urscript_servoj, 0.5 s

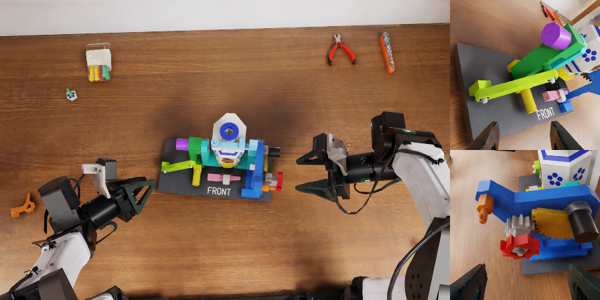R joints -9 91 56 -63 -61 -88, 263 -142 157, 8 87 -48, 97 -17 -16, 60. L joints 21 77 19 9 65 3, 274 194 101, 58 -74 -33, -40 -61 68, 38. Camera 33 35 906, 36 -2 -93, -4 -100 1
servoj([-0.1531, 1.5837, 0.9838, -1.0990, -1.0561, -1.5425]) # right
rq_move(92) # right
servoj([0.3719, 1.3523, 0.3248, 0.1561, 1.1266, 0.0470]) # left
rq_move(152) # left

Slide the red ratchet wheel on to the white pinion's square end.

servoj([-0.1528, 1.5721, 0.9485, -1.0893, -1.0389, -1.5599]) # right
rq_move(89) # right
rq_move(151) # left
